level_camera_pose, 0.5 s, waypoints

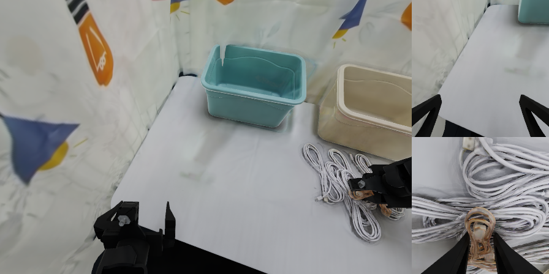R 445 521 121, -1 100 1, 0 -1 100, 29. L -139 437 71, -7 53 85, 99 12 1, 99. Base. Camera 557, 0 86 50, 100 0 0
R611630280499600501500499600029 L465609268493553585599512501099 B500500500

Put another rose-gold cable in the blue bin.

R611630280499600501500499600000
